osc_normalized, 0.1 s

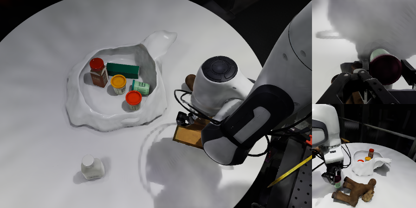R 435 44 64, 2 -1 -100, 98 20 1, 51. Camera 349 443 929, 25 -43 -87, -87 -49 0

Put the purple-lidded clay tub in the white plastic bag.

[0.116, 0.003, 0.091, 0.003, 0.003, -0.030, 0.76]
